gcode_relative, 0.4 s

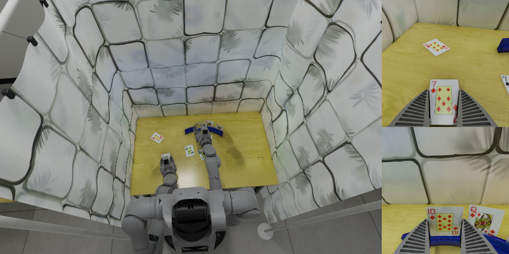R 616 -87 94, 87 12 -48, 9 -99 -8, 60. L 404 160 38, 72 16 -67, 22 -98 0, 53. Camera -147 -12 1447, 49 -1 -87, -6 -100 -3

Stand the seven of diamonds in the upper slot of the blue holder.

T1 G91 G1 X1.0 Y0.2 Z-1.3 A3.5 B1.0 C-3.0 S49.4
T2 G91 G1 X0.0 Y0.0 Z0.0 A0.0 B0.0 C0.0 S46.0
